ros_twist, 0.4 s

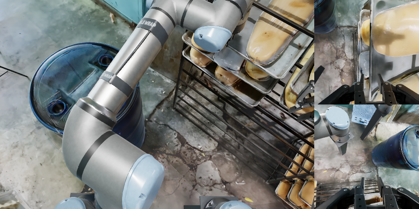R 278 -391 449, 0 39 -92, 61 73 31, 31. L 577 -250 397, 26 -22 -94, 72 -60 34, 32. Camera 42 -4 1005, 42 0 -91, 2 -100 1

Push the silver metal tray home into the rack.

right_twist: {linear: {x: 0.000, y: 0.000, z: 0.000}, angular: {x: 0.00, y: 0.00, z: 0.00}}
right_gripper: {position: 0.032}
left_twist: {linear: {x: -0.139, y: 0.117, z: 0.042}, angular: {x: 0.00, y: 0.00, z: 0.00}}
left_gripper: {position: 0.032}
